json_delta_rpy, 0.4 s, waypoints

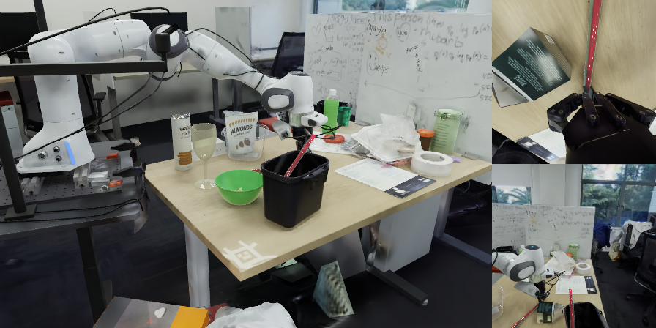R 791 -98 14, 10 -2 -99, 19 98 0, 11. Camera 189 -1250 561, 29 88 -39, 95 -31 0

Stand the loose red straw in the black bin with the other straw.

{"arm": {"position": {"x": -1.3, "y": -8.0, "z": 143.4}, "rotation": {"roll": 0.3, "pitch": -4.8, "yaw": 6.5}}}
